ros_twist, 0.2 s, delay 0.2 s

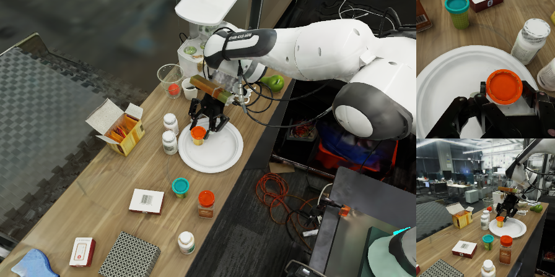R 671 -72 52, 10 68 -73, 99 -15 0, 50. Camera 372 400 851, 27 -48 -83, -87 -49 0

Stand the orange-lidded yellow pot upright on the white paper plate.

twist: {linear: {x: 0.000, y: 0.000, z: 0.000}, angular: {x: 0.00, y: 0.00, z: 0.00}}
gripper: {position: 0.070}
